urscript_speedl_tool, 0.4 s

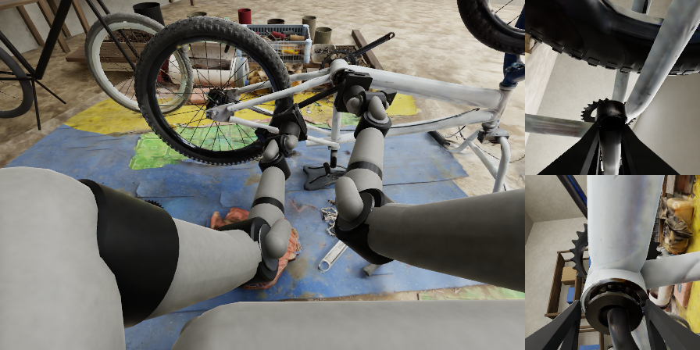R 234 344 712, -1 1 100, -10 99 -1, 51. L 94 416 680, 25 -13 96, -46 -89 0, 16. Base. Camera 786, -1 72 70, 100 1 0

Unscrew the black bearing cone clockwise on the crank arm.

speedl(in_tool([-0.026, -0.021, 0.007, 0.01, -0.03, -0.80]), a=5) # right
rq_move(67) # right
speedl(in_tool([0.000, 0.000, 0.000, 0.00, 0.00, 0.00]), a=5) # left
rq_move(229) # left
set_base([0.000, 0.000, 0.000])
